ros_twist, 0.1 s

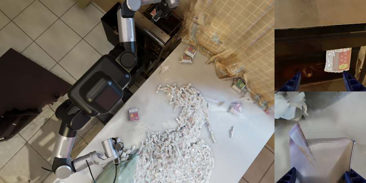R 259 -237 55, 8 -4 -100, -61 -79 -1, 61. L -124 673 276, -23 4 -97, -97 -2 23, 58. Camera 287 -33 1411, -13 15 -98, 75 67 0

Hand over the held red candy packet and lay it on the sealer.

right_twist: {linear: {x: 0.026, y: 0.088, z: 0.160}, angular: {x: 0.49, y: -0.10, z: 0.13}}
right_gripper: {position: 0.021}
left_twist: {linear: {x: 0.156, y: -0.209, z: -0.009}, angular: {x: -0.36, y: -0.75, z: 0.13}}
left_gripper: {position: 0.058}
